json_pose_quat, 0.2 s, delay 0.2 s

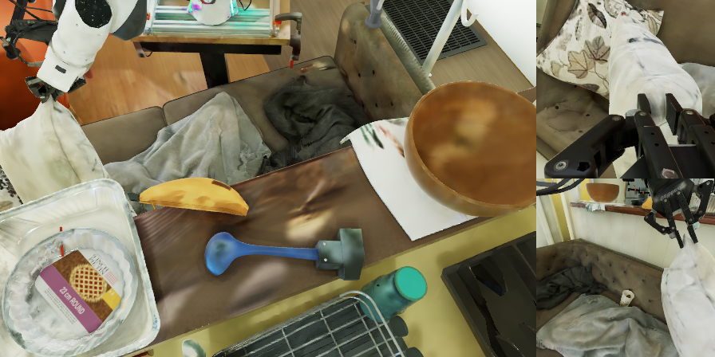R 586 -331 580, 2 -64 -77, -58 62 -53, 20. Camera 1198 242 1370, -45 -2 -89, -2 100 -2
{"arm": {"position": [0.586, -0.331, 0.580], "rotation": [0.095, 0.288, -0.895, 0.328], "gripper": 0.020}}

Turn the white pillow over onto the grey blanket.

{"arm": {"position": [0.499, -0.280, 0.503], "rotation": [0.010, 0.243, -0.879, 0.410], "gripper": 0.000}}
